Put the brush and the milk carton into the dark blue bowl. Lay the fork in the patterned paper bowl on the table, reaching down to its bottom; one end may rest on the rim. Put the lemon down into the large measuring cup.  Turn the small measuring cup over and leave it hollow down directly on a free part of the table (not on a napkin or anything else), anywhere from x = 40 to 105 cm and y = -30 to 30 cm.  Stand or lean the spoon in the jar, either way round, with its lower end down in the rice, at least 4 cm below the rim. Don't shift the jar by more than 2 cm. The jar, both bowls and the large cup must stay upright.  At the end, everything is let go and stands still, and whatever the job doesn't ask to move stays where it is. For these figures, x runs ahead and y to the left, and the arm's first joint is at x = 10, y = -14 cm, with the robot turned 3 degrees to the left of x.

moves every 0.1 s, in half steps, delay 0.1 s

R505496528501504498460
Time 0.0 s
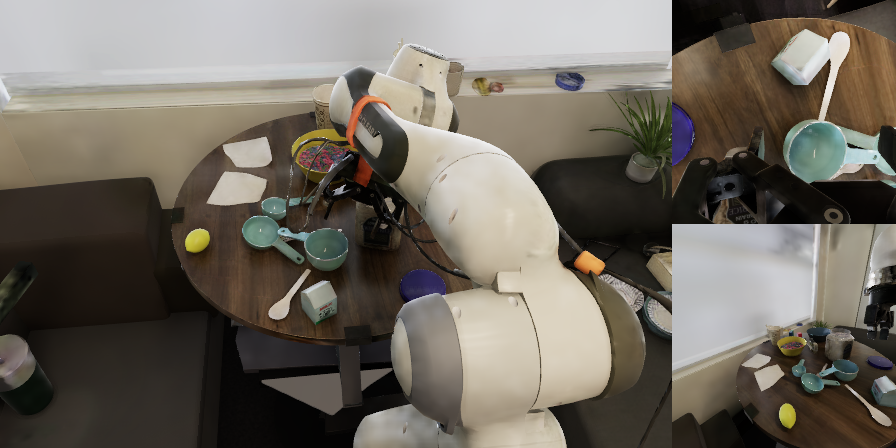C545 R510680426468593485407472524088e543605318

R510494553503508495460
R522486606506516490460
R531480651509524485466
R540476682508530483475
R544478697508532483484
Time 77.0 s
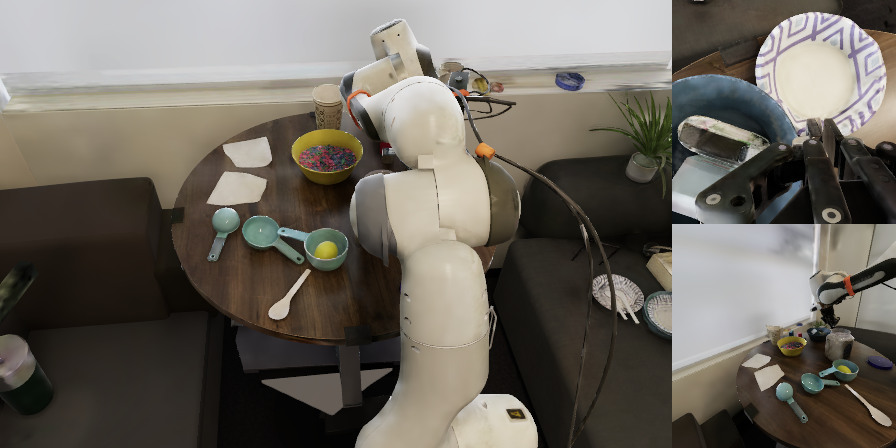C545 R571697489542590486477496403010e537622380

R602520438507488513490
R550514456506488509490
R511510470506490507490
R489506482505492505490
R484504488505492503490
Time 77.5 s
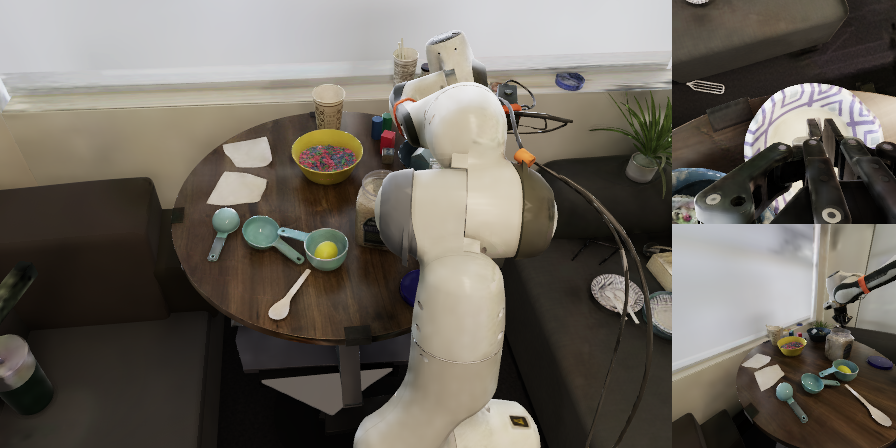C545 R589699482538592489480497402010e544617373

R485502490505492503490
R487502489505492503490
R490502486502494501490
R494504485
R499506488
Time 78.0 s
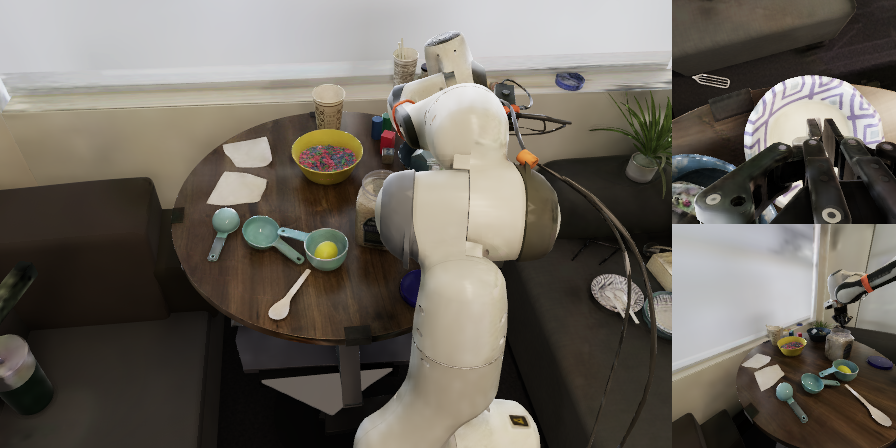C545 R587699482537593492483499401010e544615371

R502508493
R506506498
R505504503
R505500505
R505498505
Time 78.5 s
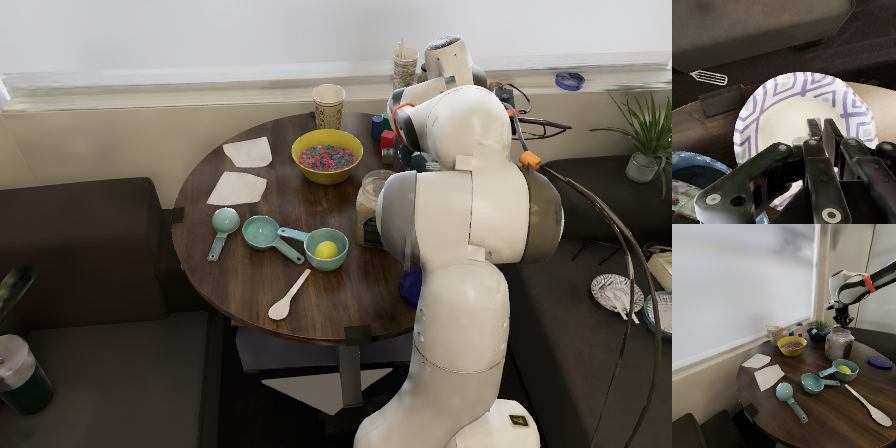C545 R586700480536593492484498401010e544614369

R505498505
R505498505
R503498505
R502498506
R502500506
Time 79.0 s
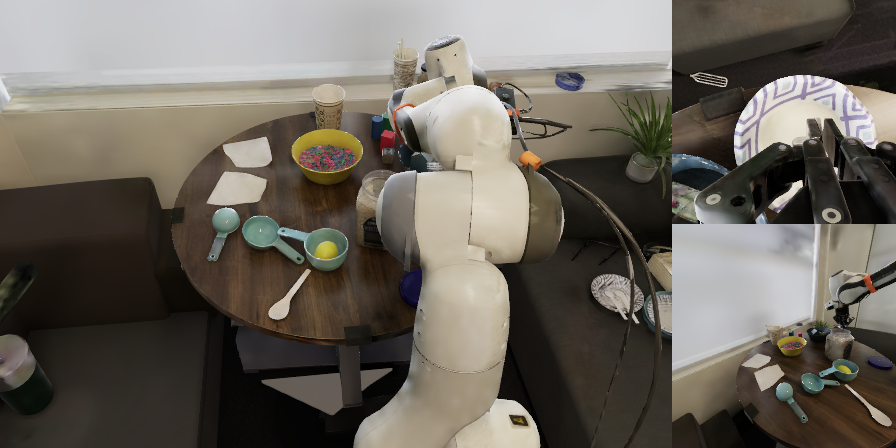C545 R587700480537593492484498401010e544614369

R502500506
R502500506
R502500506
R501500504
hold
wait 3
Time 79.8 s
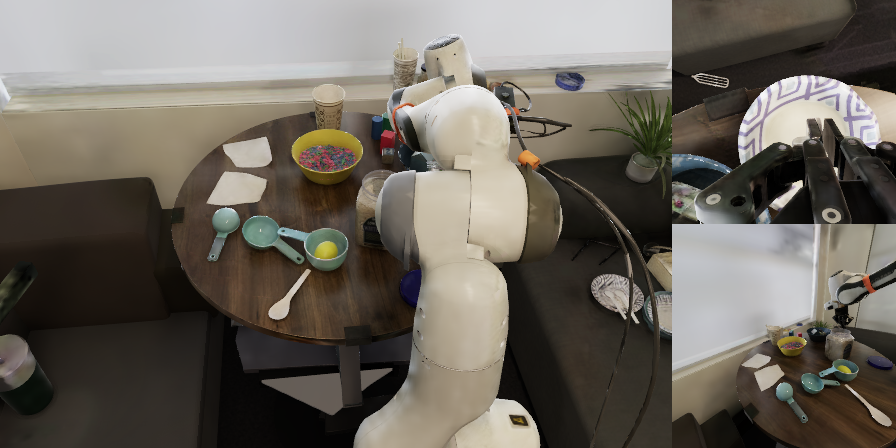C545 R587700481538592492484499401010e544615370

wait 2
R498524499
R498548501
R498548501
R498558501
R498556499
R499554496
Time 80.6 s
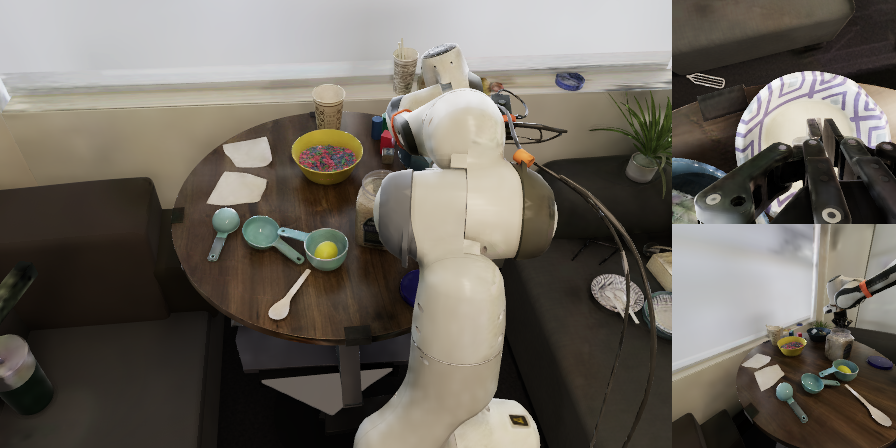C545 R587706482538592491484497401010e543616372

R499548496
R498540494
R498530494
R498526494505502503490
R498524494505502503490
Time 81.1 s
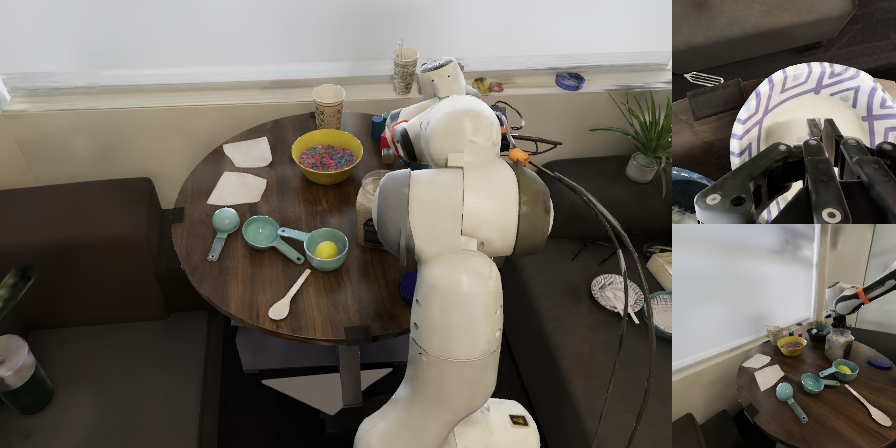C545 R587712482538592491484496401010e543618374

R498526494505502503490
R498528494505504503490
R498528494504504501490
R498522494
R499516496
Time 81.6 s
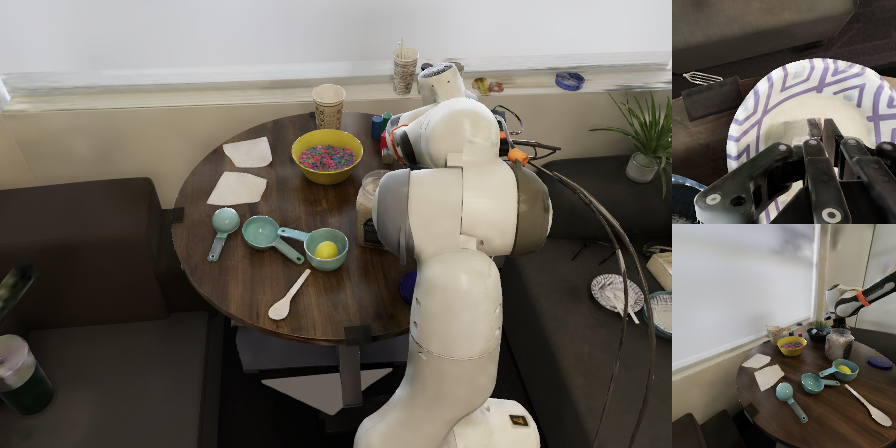C545 R587715482538592490484496401010e543618375

R499512496
R499508496
R499508496
R499508496
R498508494
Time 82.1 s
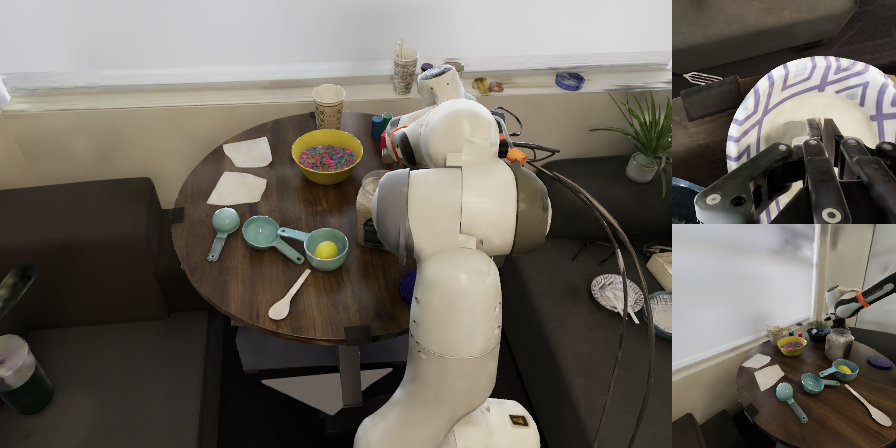C545 R587716482538592491484497401010e543618375

R498504492
R498500492
R497496495
R497492495
R497494497
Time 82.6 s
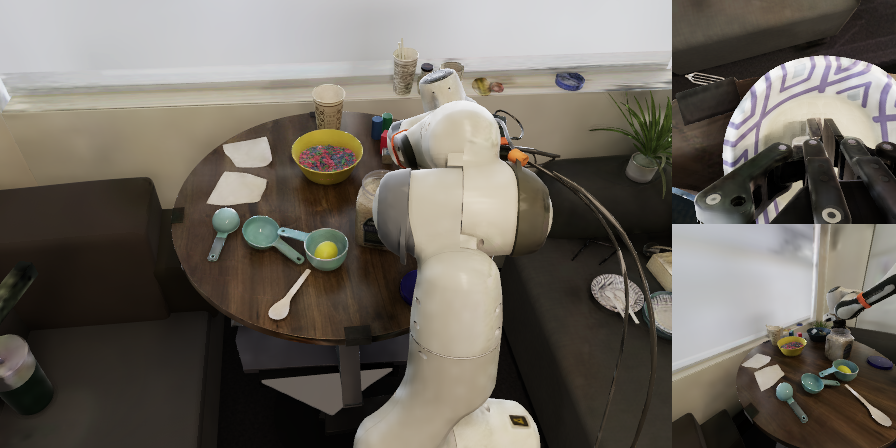C545 R587718482538592492483498402010e543618375

R497496497
hold
hold
hold
hold
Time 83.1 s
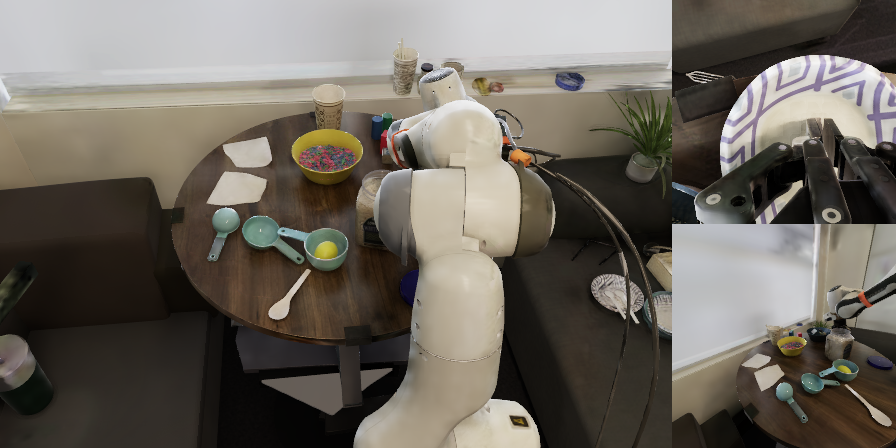C545 R587717481537592492483498401010e543617374

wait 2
R501500502500500500516
R501500502500500500516
R501500502500500500516
R501500502500500500508
hold
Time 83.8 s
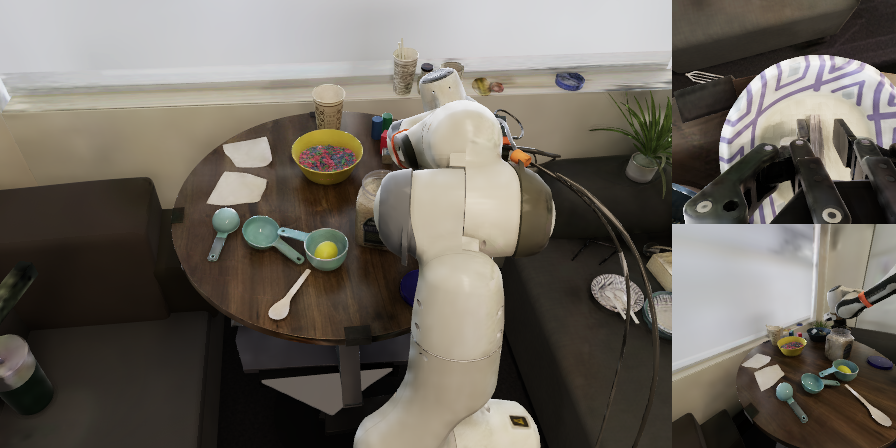C545 R587717481537592492483498401026e543617374

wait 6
R501484502
R501468502
R498442499501498502500
R494420491499494502500
R469408463493482506500
R448406437490468511500
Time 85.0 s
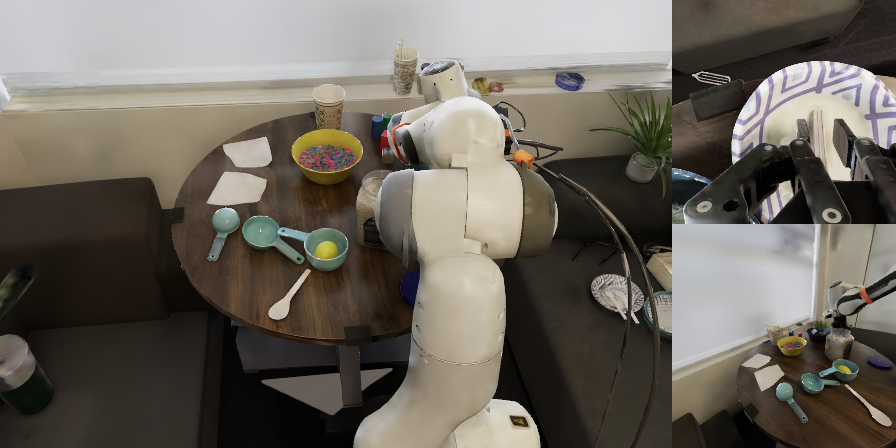C545 R587711482537593494484500401026e544616371

R419410403488450516500
R397418374486438518500
R380426352485428521500
R373430341487424520500
R365440339489424521500
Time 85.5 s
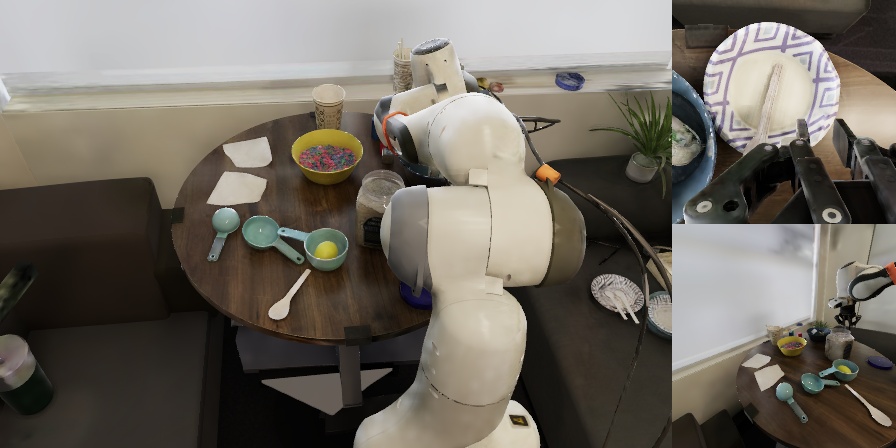C545 R572694469532595500515495401026e544608352

R361448342491424521500
R350470355491428521500
R341488368492430519500
R332514387494438516500
R330534402495444512500
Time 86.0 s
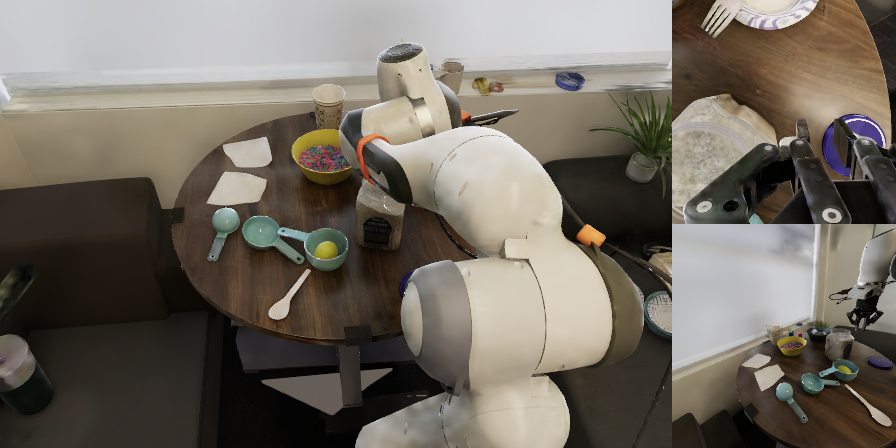C545 R546685448522597508555495417026e547604325

R329548417497452511500
R330554429497454511500
R330558435499458511500
R331558441499460511500
R332558443499462511500
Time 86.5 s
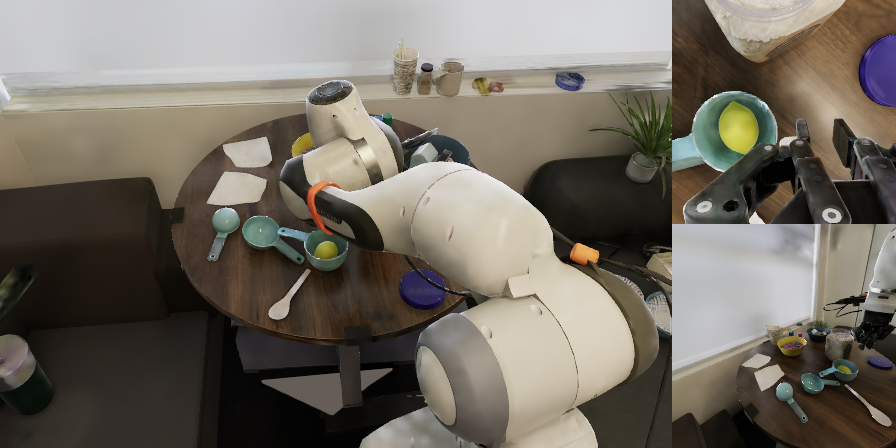C545 R513692434516598512577496436026e548605317

R332558445499464511500
R356552455498472509500
R381546465498478507500
R425532481497488505500
R458522490495494505500
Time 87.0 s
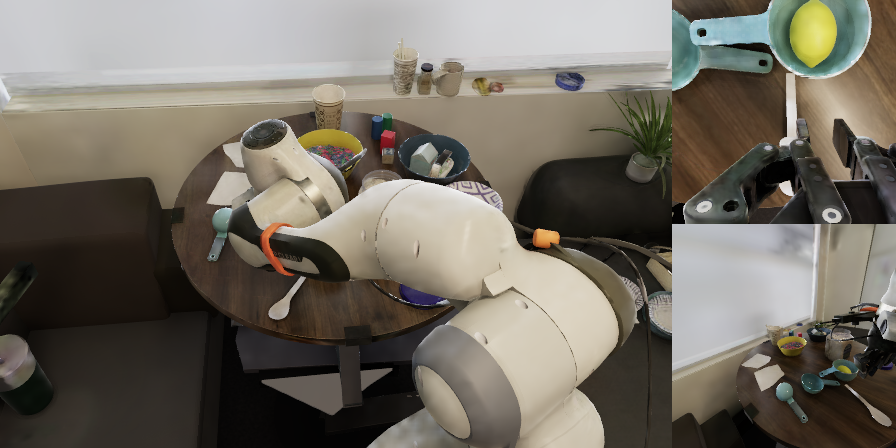C545 R487701425510598517588499453026e546605319

R481512497495498505500
R487506499495500505500
R489504497496500507500
R489504497496500507500
R491504498
